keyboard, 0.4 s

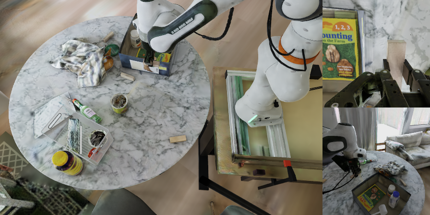R -45 821 646, -1 100 -1, -21 -1 -98, 25. Camera 992, 0 89 45, 100 0 0

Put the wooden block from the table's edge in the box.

> a8 w45 x25
